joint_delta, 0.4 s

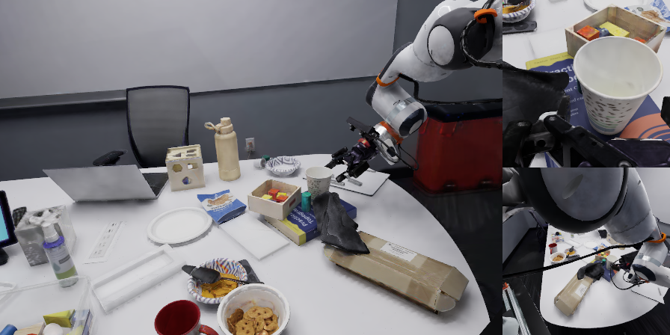R joints -19 57 -13 -84 74 103 40, 674 -133 140, 33 80 -50, 92 -39 -1, 87. Camera 14 595 618, 77 -49 -41, -57 -82 -8

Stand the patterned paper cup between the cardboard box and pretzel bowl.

R528518512503518551495500
